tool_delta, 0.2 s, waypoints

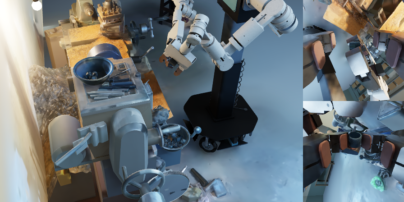R 117 1237 1673, -12 31 -94, -36 87 33, 26. L 103 1243 1666, -20 78 59, -73 -52 45, 101. Base. Head 0 35. Camera 2258, 0 67 74, 100 0 0

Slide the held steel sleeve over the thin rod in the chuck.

R500500500500500500499 L503498498500500500501 B500500500 E500500
